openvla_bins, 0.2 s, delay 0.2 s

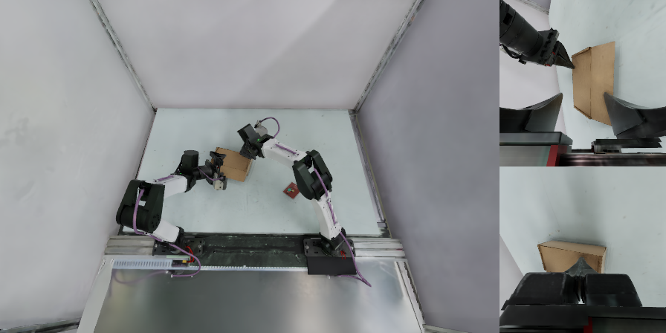R -25 -61 1093, -19 -8 98, 88 43 21, 0. L -122 -5 1038, 80 -12 59, -17 89 42, 88. Camera 985, -1 -50 -87

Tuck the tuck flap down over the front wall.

128 128 128 128 128 128 0 129 126 127 129 128 127 254
